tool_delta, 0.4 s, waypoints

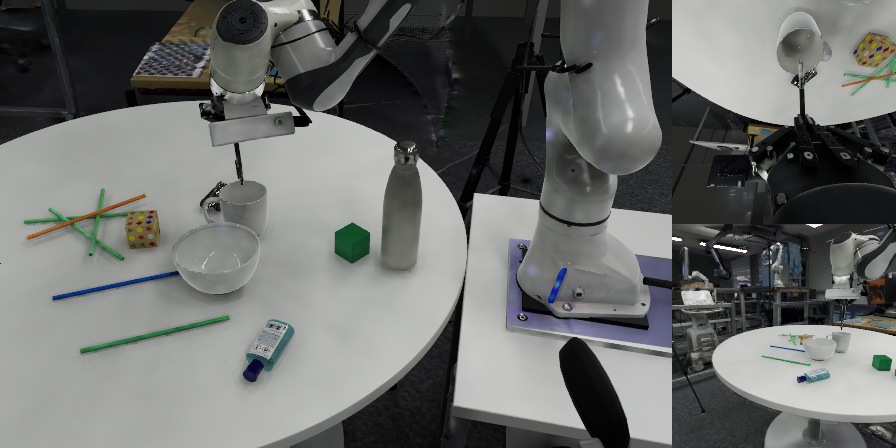R -191 550 1119, -18 77 62, -96 1 -28, 7. Camera 775, 0 57 82, 100 0 0

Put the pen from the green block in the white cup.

R532500530500500500493
